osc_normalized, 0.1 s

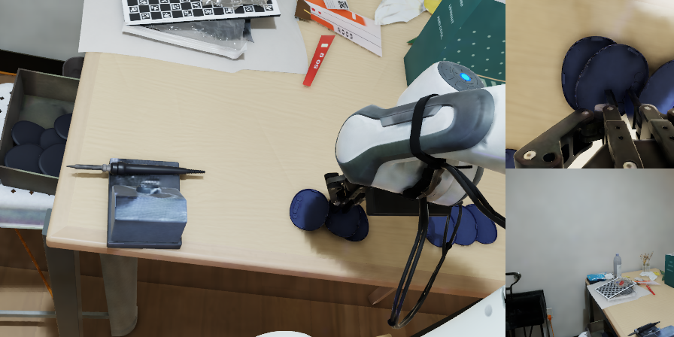R 369 -345 23, 1 7 -100, 19 98 7, 14. Camera 39 193 867, 42 -40 -82, -34 -90 26

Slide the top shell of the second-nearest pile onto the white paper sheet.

[-0.004, -0.008, -0.002, -0.015, 0.006, -0.002, 0.09]
